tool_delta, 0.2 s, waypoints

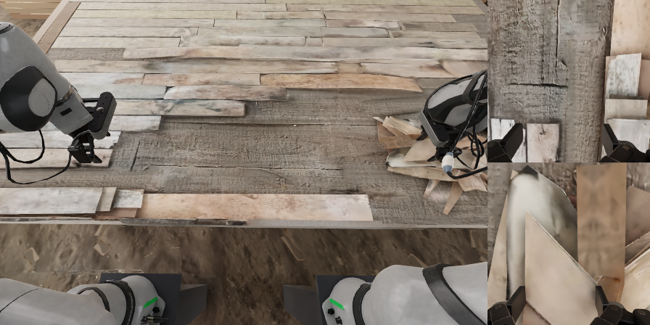R 643 670 396, 6 100 0, -8 0 100, 81. L -412 564 334, -2 100 -3, 3 -3 -100, 90. Camera 706, 0 89 46, 100 0 0

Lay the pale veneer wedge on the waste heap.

R500500500500500500509 L500500500500500500500
